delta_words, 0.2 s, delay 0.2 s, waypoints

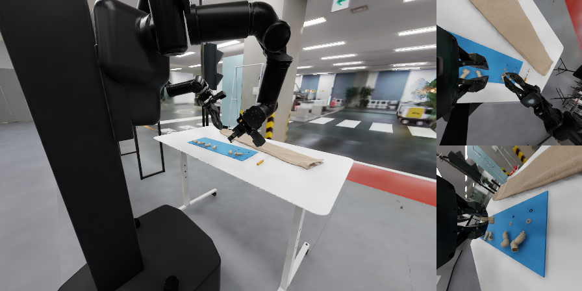R 76 277 924, -31 58 76, -70 40 -59, 15. L 8 237 998, 36 77 -53, -49 -32 -81, 19. Camera 361, 0 33 94, 100 0 0

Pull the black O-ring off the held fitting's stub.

R right 6 down 2 away 2 tipaway 12 ccw 11 tipright 13 close 15 L right 48 down 10 near 44 cw 1 tipright 1 open 1
